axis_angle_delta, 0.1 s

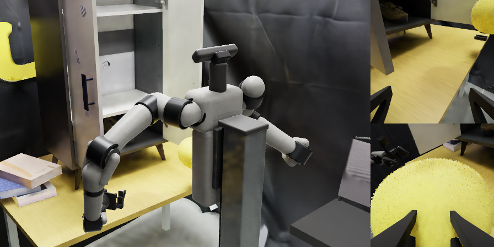R 319 -212 228, 36 91 -21, 86 -41 -30, 31. L 332 253 147, 56 -82 -8, -83 -56 -2, 89. Base. Camera -1002 979 968, 73 -59 -34, -63 -78 0

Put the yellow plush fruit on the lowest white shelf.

right position: 0.6 1.3 0.3; rotation: 0.68 -0.60 0.42 2.2; gripper: 0.0
left position: 0.0 0.0 0.0; gripper: 9.0
